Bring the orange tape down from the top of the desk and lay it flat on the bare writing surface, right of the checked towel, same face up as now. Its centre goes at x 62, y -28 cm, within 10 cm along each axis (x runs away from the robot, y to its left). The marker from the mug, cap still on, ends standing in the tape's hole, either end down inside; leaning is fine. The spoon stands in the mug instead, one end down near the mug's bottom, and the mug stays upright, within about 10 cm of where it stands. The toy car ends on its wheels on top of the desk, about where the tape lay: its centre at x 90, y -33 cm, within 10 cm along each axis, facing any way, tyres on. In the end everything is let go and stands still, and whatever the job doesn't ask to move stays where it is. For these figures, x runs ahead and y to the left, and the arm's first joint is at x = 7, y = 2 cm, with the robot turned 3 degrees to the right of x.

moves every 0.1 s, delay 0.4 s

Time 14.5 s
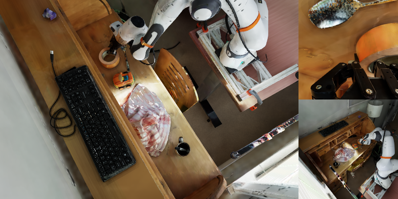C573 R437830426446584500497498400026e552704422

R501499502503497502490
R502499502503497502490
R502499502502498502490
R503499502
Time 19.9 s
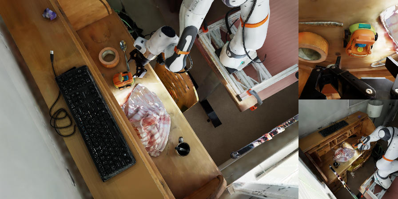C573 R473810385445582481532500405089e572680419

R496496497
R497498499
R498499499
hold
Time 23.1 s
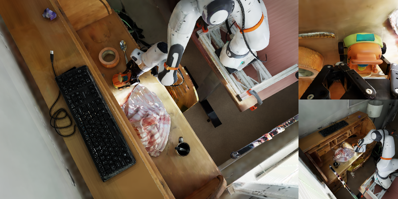C573 R464828380441579486523500403065e557696410

R502492502
R502480502
R502470502
R503459501
R503460498
R504465496
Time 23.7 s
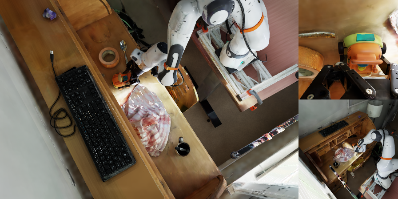C573 R464828380441580487522500403065e557695410

R506473495
R506479495
R506482495
R505482495
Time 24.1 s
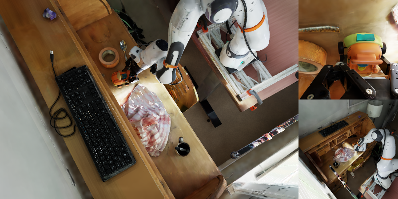C573 R463823381442580487522501403065e560692410

R504483496
R502485497
R502490498
R501496499
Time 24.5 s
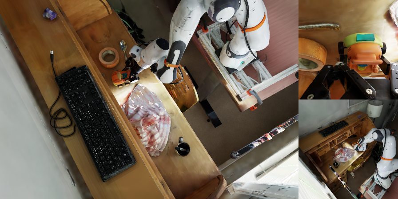C573 R464822381442581487523501403065e561690410

hold
R499503499
R498503499
R497503499
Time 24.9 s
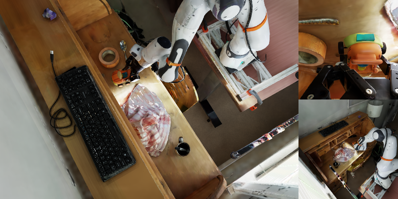C573 R465817380442580487524501403065e564687409

R497503499
R497503499
R497503499
R497502499
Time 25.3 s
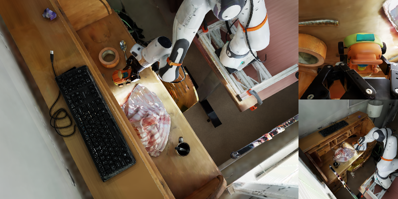C573 R466817381442580487522500403065e565687409

R497502499
R496501499
R497500499
R497499499
hold
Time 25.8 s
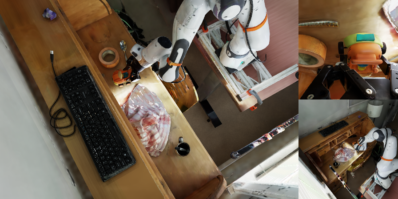C573 R466818380442581487522500403065e564687409

hold
hold
hold
hold
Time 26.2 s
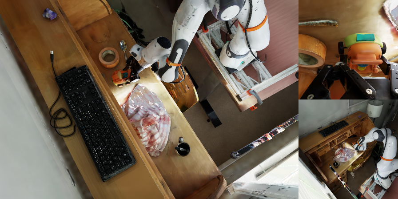C573 R465818380442580487522500403065e564687409

R499489503
R497478506
R495464510500501501490
R495454514
R497449516
R499448518
R501448518500501497490
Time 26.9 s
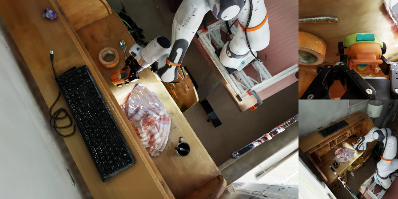C573 R463814380440579487522500403065e566686409

R503449518500502497490
R504450518500502497490
R504451517500502497490
R504451514500502497490
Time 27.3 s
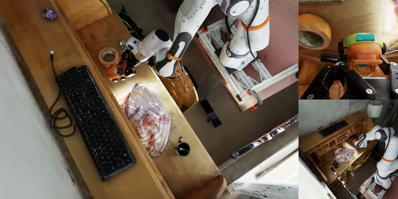C573 R459802383439578486522500402065e572680410

R503451513499502497490
R502451511499502497490
R501451512499502497490
R501452513499502497490
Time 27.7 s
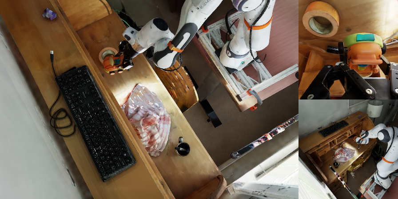C573 R457786389439579488521501402065e582673410

R501453513
R501453513
R500453512
R500453512
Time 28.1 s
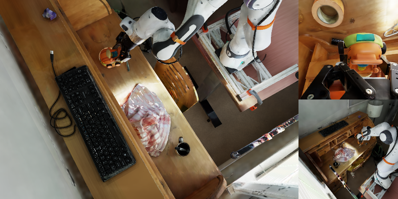C573 R455774392440579488520501402065e589670410

R499453512
R499453513500502498490
R499453514
R499453515499502498490
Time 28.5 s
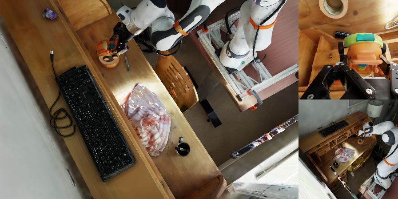C573 R453760395440579489520501402065e596667411

R498454515499502497490
R496454514499502497490
R495454513500502497490
R492455510
